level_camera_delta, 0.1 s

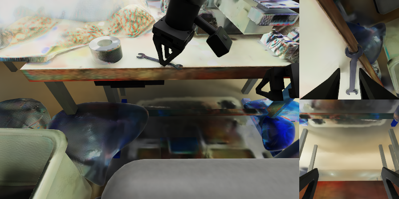R 308 252 259, -1 82 57, -100 0 -2, 89. L 38 200 320, -19 97 13, -49 2 -87, 27. Base. Camera 214, -1 74 68, 100 2 0

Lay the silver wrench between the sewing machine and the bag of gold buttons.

R500500500500500500500 L500500500500500500473 B500500500
